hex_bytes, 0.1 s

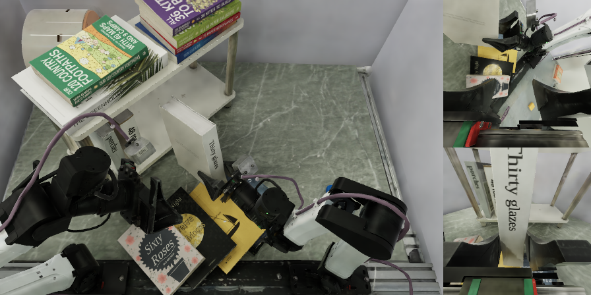R 0 792 415, -71 -14 69, 70 -1 72, 42. L -87 685 270, 81 49 33, 58 -55 -60, 85. Camera 957, 3 86 52, 100 -4 0

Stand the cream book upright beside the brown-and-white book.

8047FD8008017FA80CA318008058017FC80A7F9037
